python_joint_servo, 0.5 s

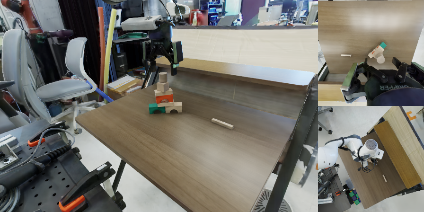R joints 12 36 -10 -98 5 133 -4, 670 41 147, -1 -1 -100, -8 100 -1, 89. Camera 282 -396 323, 56 69 -45, 75 -66 -8
arm.servo_j([0.213, 0.628, -0.170, -1.710, 0.095, 2.324, -0.072])
arm.gripper.move(0.089)

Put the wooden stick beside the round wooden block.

arm.servo_j([0.204, 0.634, -0.160, -1.714, 0.110, 2.342, -0.084])
arm.gripper.move(0.049)
